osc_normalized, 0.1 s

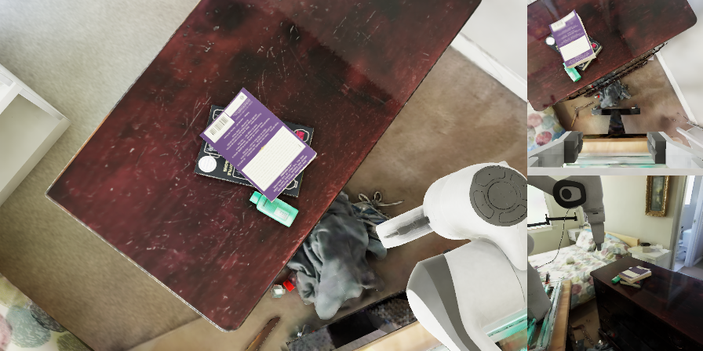R 336 -1 343, 1 0 -100, -1 -100 0, 63. Camera 375 269 1340, 12 -5 -99, -41 -91 0

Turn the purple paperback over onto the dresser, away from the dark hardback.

[0.113, 0.068, -0.077, 0.000, -0.001, 0.034, 0.58]
